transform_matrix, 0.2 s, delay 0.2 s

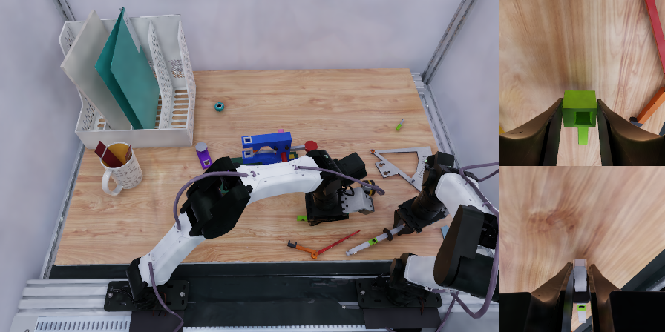R 160 -347 26, 4 -8 -100, -92 -39 0, 12. L 192 -121 33, -2 -23 -97, -100 2 1, 28. Camera -200 51 920, 53 0 -85, -1 -100 -1
right matrix: 0.386 -0.922 0.039 0.160 -0.918 -0.388 -0.084 -0.347 0.093 -0.003 -0.996 0.026; gripper: 0.012
left matrix: -0.017 -1.000 -0.019 0.192 -0.973 0.021 -0.231 -0.121 0.231 0.014 -0.973 0.033; gripper: 0.028

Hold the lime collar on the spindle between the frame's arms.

right matrix: 0.387 -0.921 0.039 0.161 -0.917 -0.389 -0.084 -0.347 0.093 -0.003 -0.996 0.026; gripper: 0.000
left matrix: -0.021 -1.000 -0.001 0.194 -0.967 0.021 -0.255 -0.127 0.255 -0.004 -0.967 0.036; gripper: 0.000
